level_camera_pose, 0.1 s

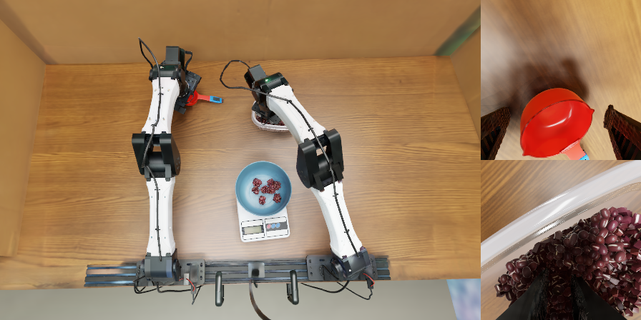R 99 867 476, 17 96 21, 81 -2 -58, 19. L -201 874 564, 3 94 34, 43 -31 84, 91. Camera 903, -1 94 34, 100 1 0
R525717369517596521581498442019 L450719391503594534543469584091

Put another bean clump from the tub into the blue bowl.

R524716368515597519582498443014 L450721390503595532544470585086
